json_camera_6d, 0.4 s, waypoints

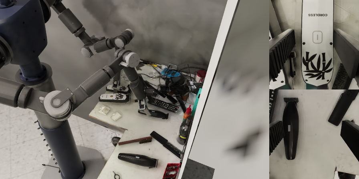R 79 93 1193, 40 69 60, -23 71 -67, 73. L -104 -4 1426, -10 68 73, 22 -70 68, 51. Camera 1057, 0 -69 -72
{"right": {"position": [0.079, 0.093, 1.193], "rotation": [0.887, -0.130, -0.443, -0.229, 0.710, -0.666], "gripper": 0.073}, "left": {"position": [-0.104, -0.004, 1.426], "rotation": [-0.970, -0.231, 0.078, 0.221, -0.698, 0.681], "gripper": 0.051}}

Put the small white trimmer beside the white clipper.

{"right": {"position": [0.079, 0.090, 1.197], "rotation": [0.888, -0.126, -0.443, -0.231, 0.710, -0.665], "gripper": 0.075}, "left": {"position": [-0.083, -0.067, 1.385], "rotation": [-0.969, -0.232, 0.078, 0.223, -0.705, 0.673], "gripper": 0.053}}
